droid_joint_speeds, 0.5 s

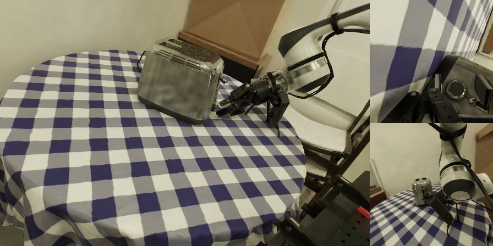R joints -67 70 38 -94 21 121 -60, 561 -130 50, 20 88 -43, -17 47 87, 46. Camera 182 413 397, 57 -61 -55, -60 -77 23

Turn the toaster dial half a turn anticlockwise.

[0.00, -0.01, 0.00, -0.02, 0.01, 0.02, -0.02, 0.48]
